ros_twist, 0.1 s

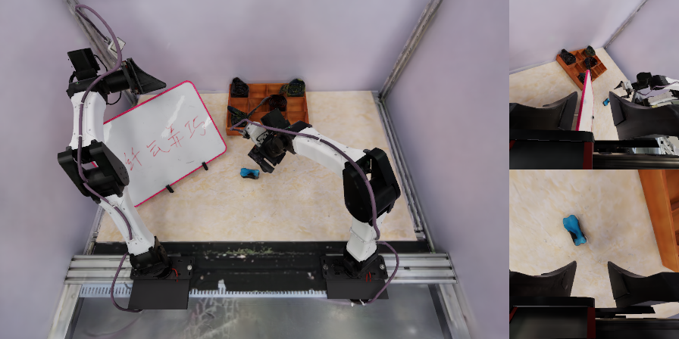R 347 -45 88, 27 41 -87, 85 -53 2, 66. L 521 306 303, 53 -83 -16, -63 -52 58, 66. Camera -112 -19 860, 49 3 -87, 0 -100 -3

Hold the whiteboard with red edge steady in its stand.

right_twist: {linear: {x: 0.015, y: 0.076, z: -0.002}, angular: {x: -0.19, y: 0.08, z: 0.58}}
right_gripper: {position: 0.064}
left_twist: {linear: {x: 0.072, y: 0.046, z: -0.076}, angular: {x: 0.00, y: 0.00, z: 0.00}}
left_gripper: {position: 0.065}
